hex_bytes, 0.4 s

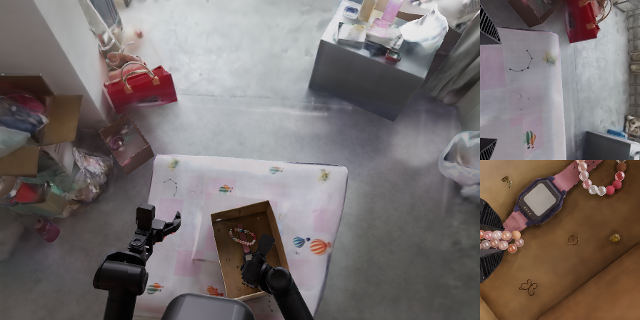R 74 1370 211, 5 100 5, 91 -2 -42, 21. L -243 1197 413, 19 58 79, 98 -2 -22, 94. Camera 1401, 1 89 45, 100 -1 0

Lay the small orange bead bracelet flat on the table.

8C08E7411917A6082EFFF800800800800800800000
